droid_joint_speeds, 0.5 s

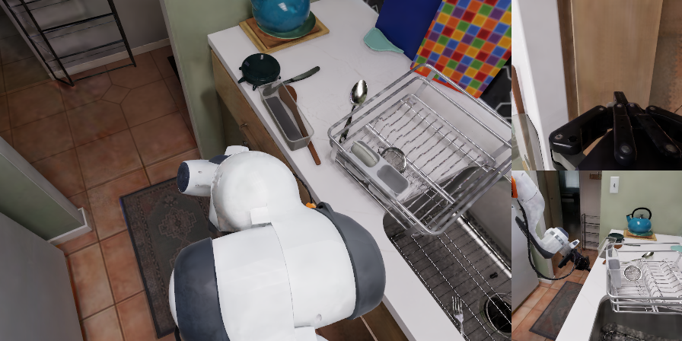R joints 4 29 9 -116 -78 127 46, 629 -15 157, 34 -69 -64, -28 58 -77, 0. Camera 138 52 999, 53 1 -85, 0 -100 0

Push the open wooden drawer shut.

[-0.03, 0.02, -0.03, 0.03, -0.02, 0.04, -0.03, 1.00]
